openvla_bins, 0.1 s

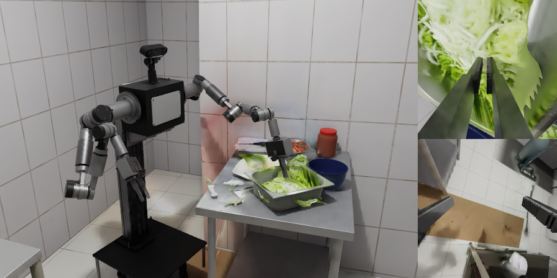R -261 235 1494, 47 88 -7, -7 -4 -100, 92. L 366 174 1761, 24 97 2, -39 8 92, 6. Base. Camera 851, 0 -94 -34

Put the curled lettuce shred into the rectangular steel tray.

128 128 128 128 128 128 255 129 129 129 129 128 128 59 128 128 128
